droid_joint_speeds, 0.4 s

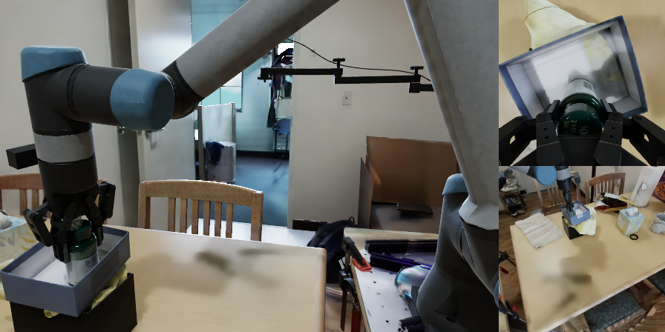R joints -183 -67 101 -129 -98 18, 617 72 193, 8 -14 -99, -36 -93 10, 47. Camera 253 522 443, 18 -96 -22, -98 -19 1

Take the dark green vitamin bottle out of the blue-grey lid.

[0.00, -0.05, -0.05, 0.12, 0.01, 0.08, 0.92]
